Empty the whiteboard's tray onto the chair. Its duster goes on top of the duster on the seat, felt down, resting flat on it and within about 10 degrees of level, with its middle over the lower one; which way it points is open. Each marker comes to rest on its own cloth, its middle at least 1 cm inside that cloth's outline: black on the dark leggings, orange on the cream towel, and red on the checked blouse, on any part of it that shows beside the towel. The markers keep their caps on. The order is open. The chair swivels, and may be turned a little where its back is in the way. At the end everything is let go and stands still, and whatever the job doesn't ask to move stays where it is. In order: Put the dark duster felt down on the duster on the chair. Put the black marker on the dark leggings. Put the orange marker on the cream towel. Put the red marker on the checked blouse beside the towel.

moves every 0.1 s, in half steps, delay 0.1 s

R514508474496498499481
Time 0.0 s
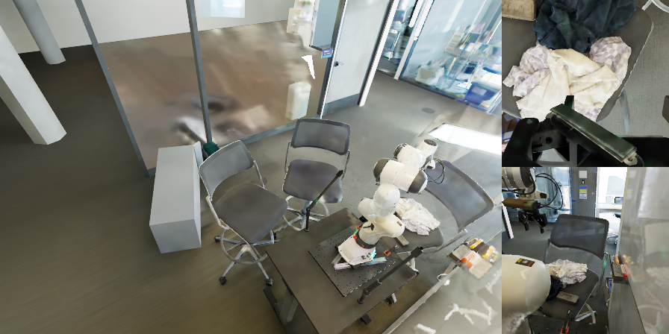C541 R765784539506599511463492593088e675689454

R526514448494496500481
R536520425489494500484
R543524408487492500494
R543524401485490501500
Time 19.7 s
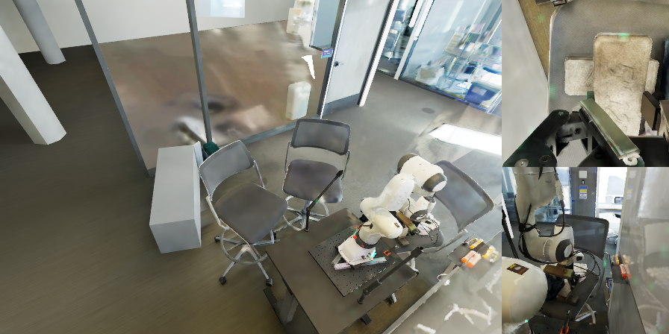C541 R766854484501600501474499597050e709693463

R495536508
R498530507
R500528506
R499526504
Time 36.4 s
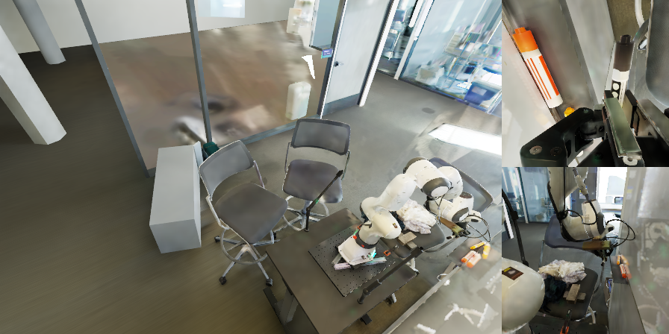C541 R821824459531594487478521595015e711694457

R421498557504508492490
R436496547504508494490
R435498549506508493490
R434502552504508492490
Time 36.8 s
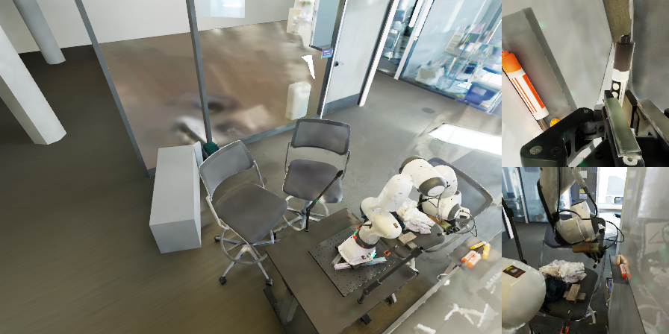C541 R811825465533593485481522596015e705692456

R425506562504508492490
R440504552504506494490
R438504552504508494490
R436506553504508494490
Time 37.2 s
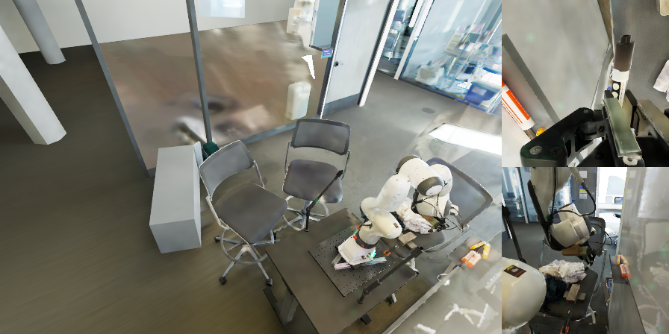C541 R802828473535592484485522596015e701691456

R428510558502510493490
R442506545502508495490
R440508545501508496490
R441510547501510496490
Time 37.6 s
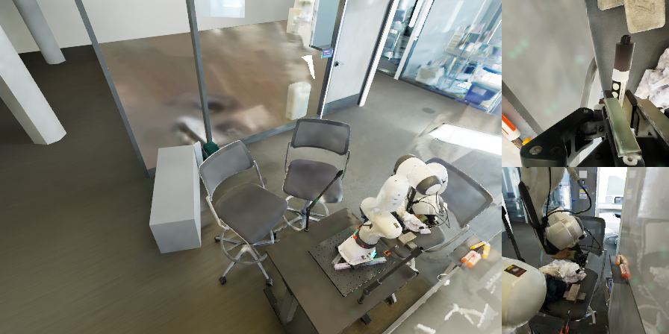C541 R794830480537592484488521597015e699690457

R433516555500510494490
R446510543499508496490
R444512544498508494490
R443512547498510494490
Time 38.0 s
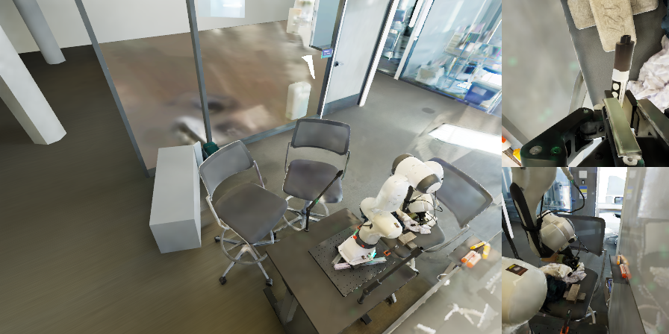C541 R786833487538591483491522597015e698690459

R433516555500510494490
R447512543500508494490
R446514543500508494490
R444518544498508494490
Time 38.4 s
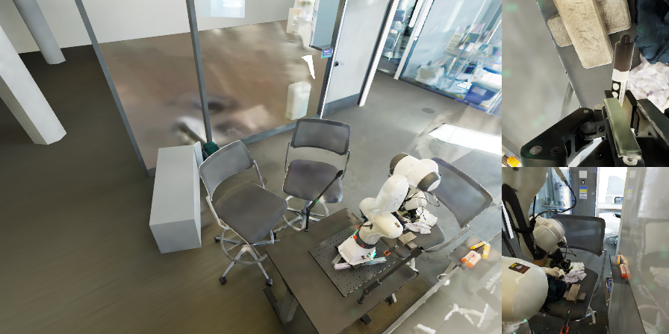C541 R777836495539590481495522597015e697690461

R435524554498510494490
R448520545499508496490
R445524548499508496490
R443526549499508496490
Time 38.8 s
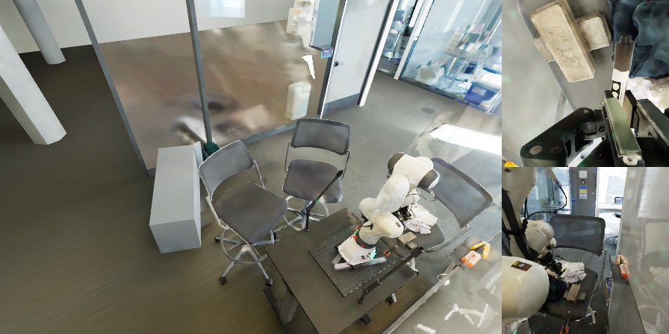C541 R770839502541589480499523597015e696690463

R435530556499510496490
R448526545499508498490
R447528547499508498490
R446532552499510498490
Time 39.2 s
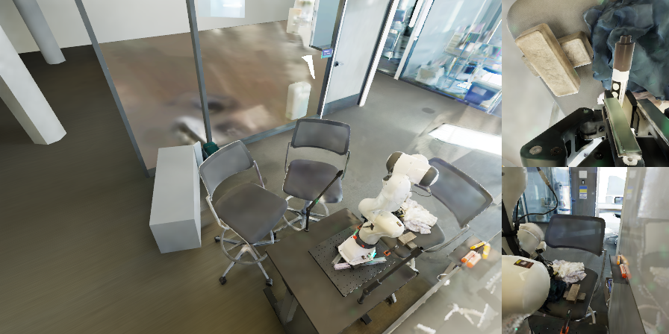C541 R761842508543588478502523597015e697691467

R439536561499510498490
R437552566499510498490
R440566563497512499490
R450570555497512499490
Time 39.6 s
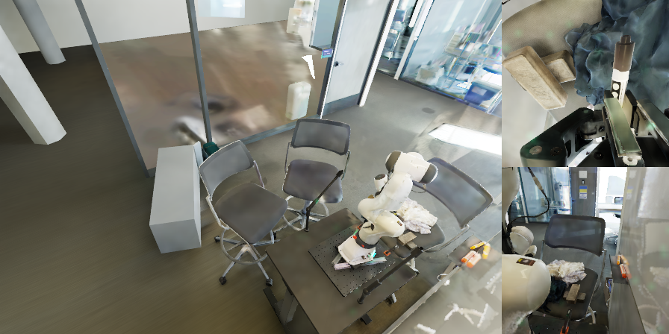C541 R752847516544587477505523597015e700693473

R461574544497510499490
R473572537498506501490
R481566528
R487558524498504501490
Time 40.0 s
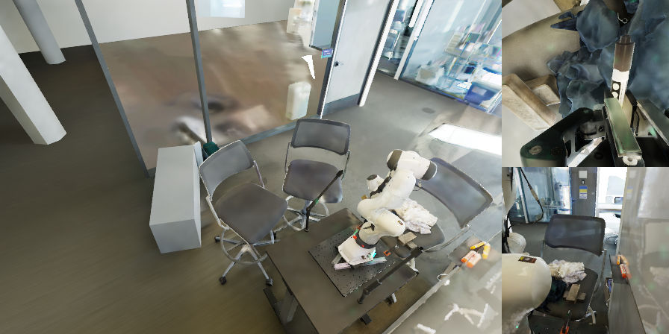C541 R746854521544586476509523597015e706696481

R490548521
R492540518
R493534515
R495530510
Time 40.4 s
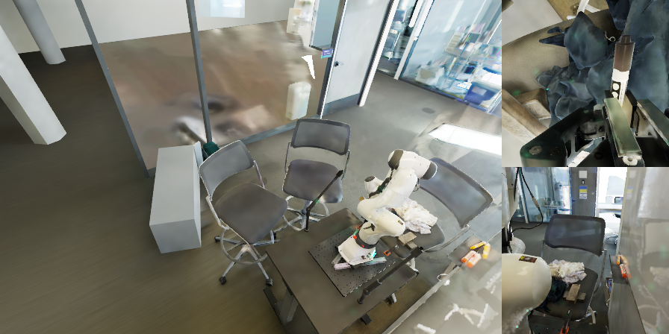C541 R744861523543587475509523597015e712701486

R496528508
R498528507
R500526506
R499520504
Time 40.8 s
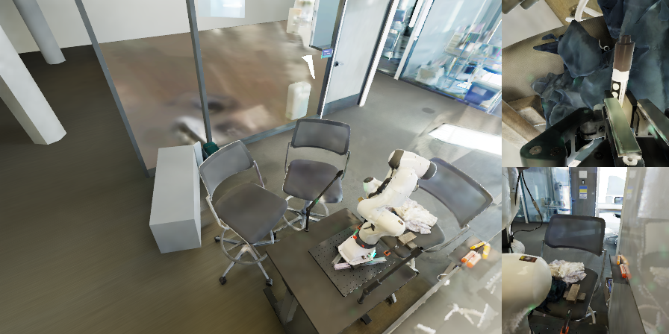C541 R744864524543587475509523597015e714703489

R501516504
R501512502
R501508502
R501506502
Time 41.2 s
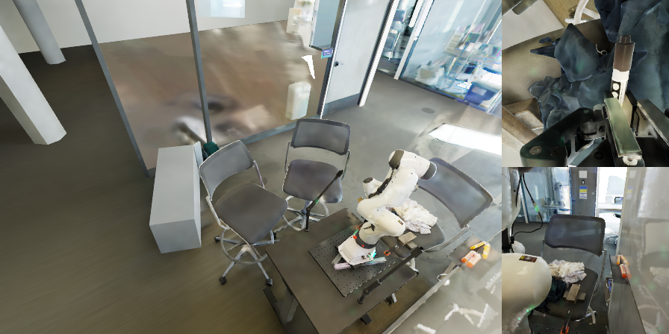C541 R743866525543587475510523597015e715704490

R501506502
R501506502
R500506500
hold
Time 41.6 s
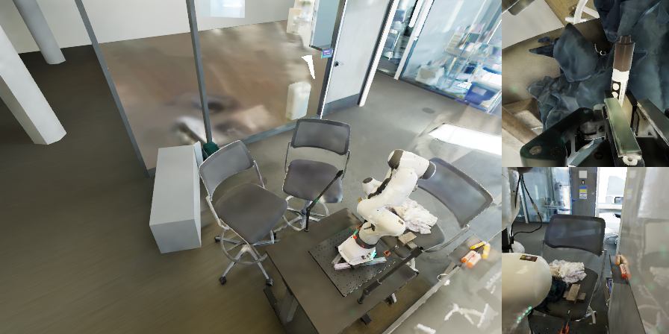C541 R744866525544586474510524597015e715705491

hold
hold
hold
hold
R499498498500502500514
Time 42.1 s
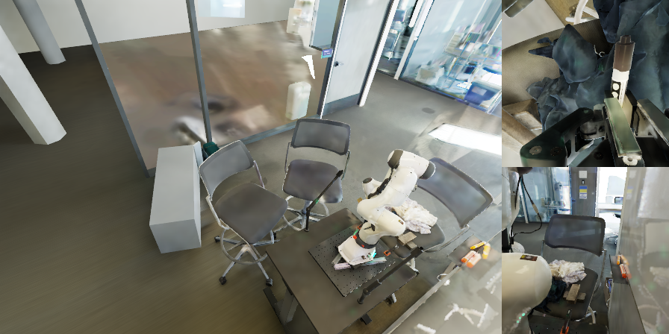C541 R744867525544586474510524597015e715705492

R499496498500502500507
R501450497500502500507
R501406497
R528378479497496503500
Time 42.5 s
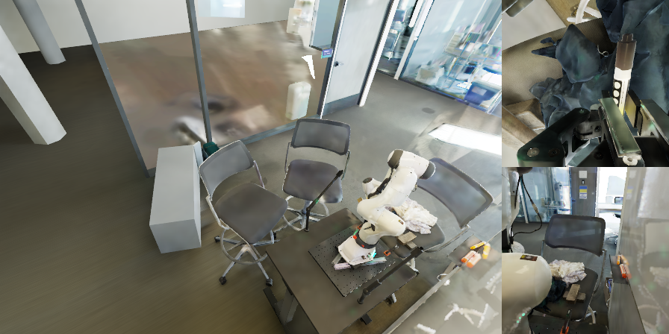C541 R744866525543586473511524596021e715705492

R556362454496490506500
R572382429494488507500
R577408419495488508500
R568434420496488512500
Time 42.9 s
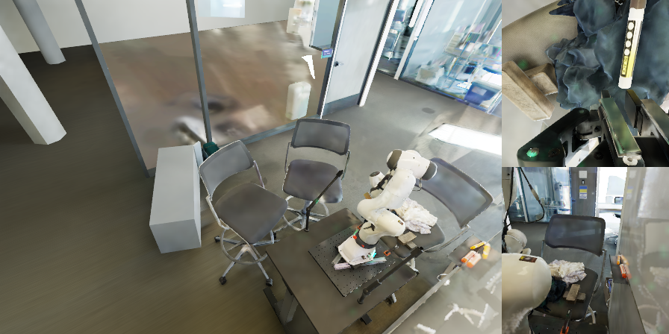C541 R753850522542586472510527596021e706696480

R543460442498490511500
R540466447498492511500
R543466450498490511500
R555460446496490512500
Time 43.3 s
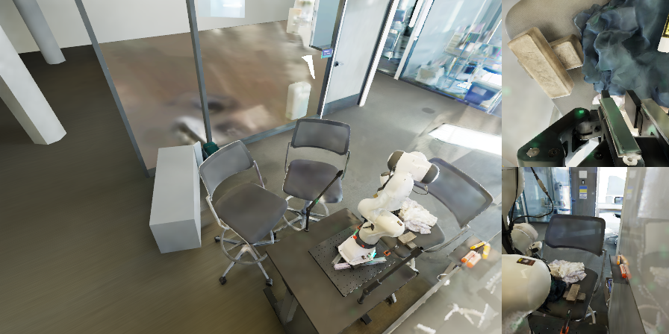C541 R762844513540587470506530595021e702693473

R546466456499490509500
R549462454499490509500
R554462455500490511500
R562458449498490511500
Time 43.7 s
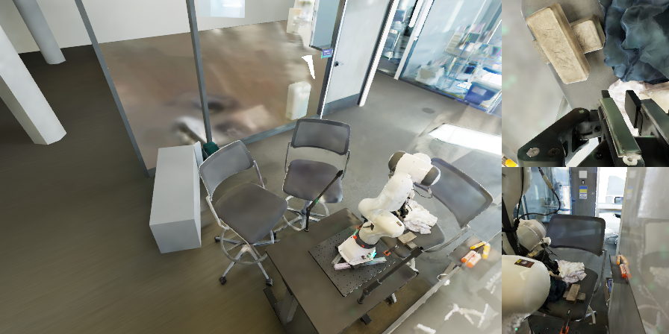C541 R770840506537588469502533594021e701692469

R552464462499490509500
R556462460499490509500
R558462460499490509500
R566458452497488510500
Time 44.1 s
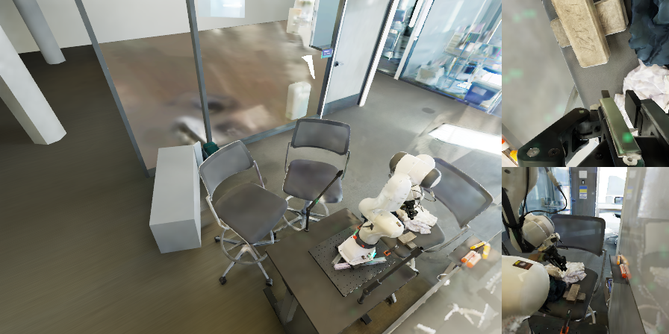C541 R779835500534588468498535594021e700691466

R554466461498490507500
R557464458497490510500
R559464457497490510500
R569458449495490510500
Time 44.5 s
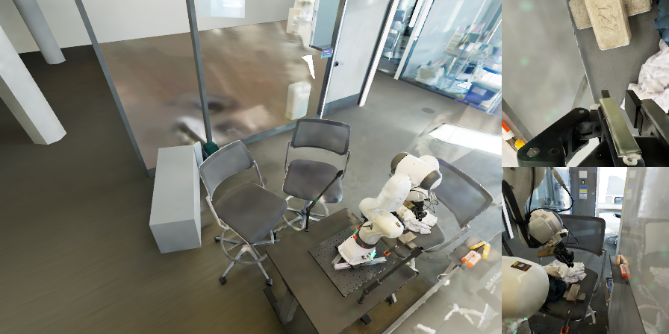C541 R787831494532589468493536593021e701691464

R557464458496492508500
R558466455495492508500
R559468453495490508500
R570468447493490511500
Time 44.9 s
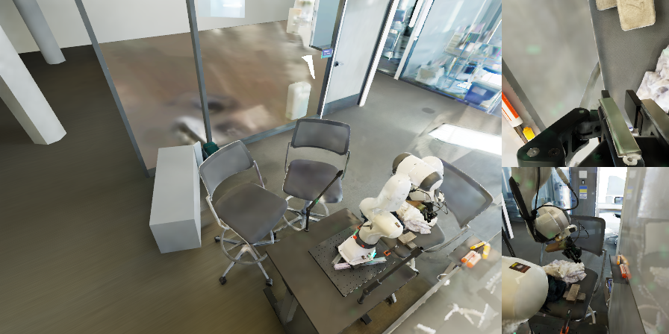C541 R795827488530590467490537592021e701691462

R558476455495492510500
R562482454495492510500
R566486452493492511500
R576486446493490511500
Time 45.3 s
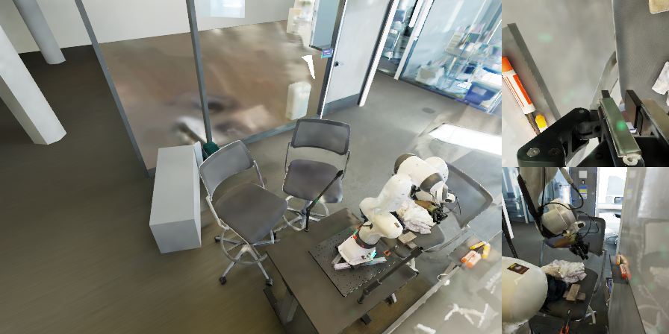C541 R805822481528590466485539591021e703692461

R563490458495492510500
R567494456495492510500
R570498453493492511500
R581498447493490511500
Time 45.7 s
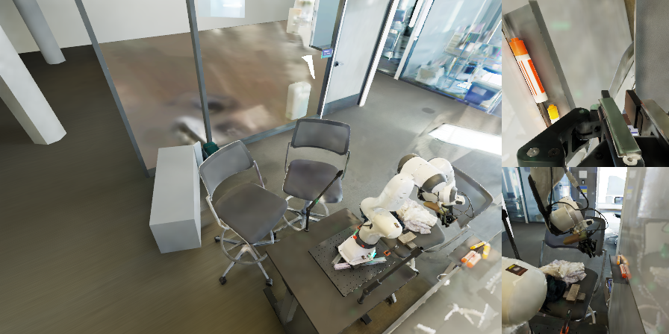C541 R813820475526590465482541590021e707693462

R567500456495492510500
R570504453495492510500
R572508452495492510500
R581508447495492510500
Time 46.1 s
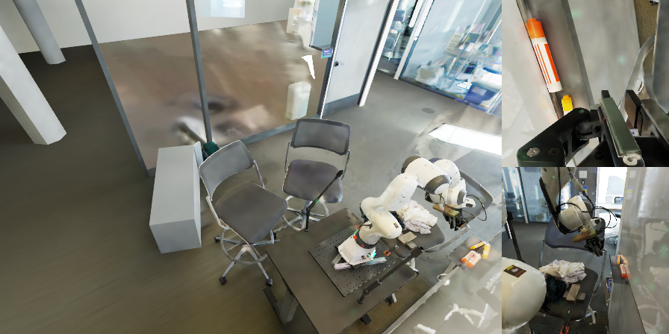C541 R822819468524590463478542588021e714695462

R567508456497494510500
R571510455497494510500
R575514454495492510500
R583514448495492510500
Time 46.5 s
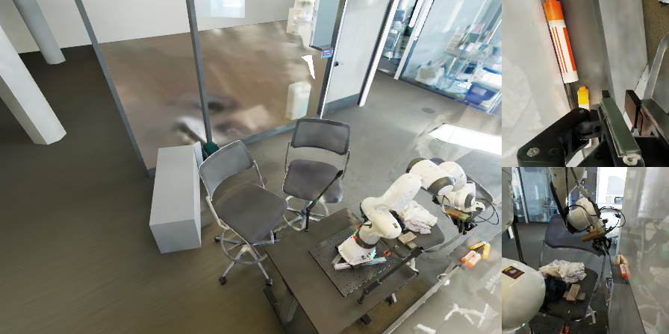C541 R832820460521590461474543586021e722699462

R566512459496494508500
R563526462498494507500
R555534469498494507500
R553536470498494507500
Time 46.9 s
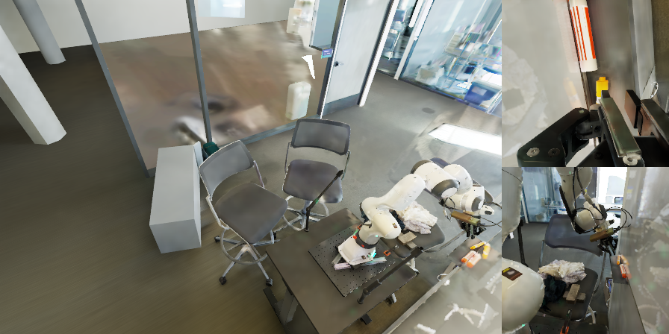C541 R840822455520589460471545585021e728703463

R546532475500496506500
R537530480
R531528486
R526526488
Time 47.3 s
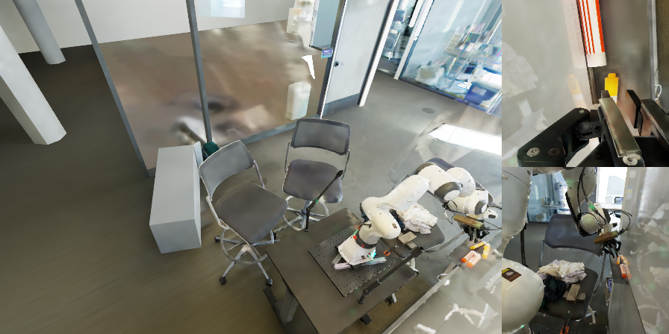C541 R846828451518589459470545584021e735708463

R523522492
R523520492
R521518492
R520518491
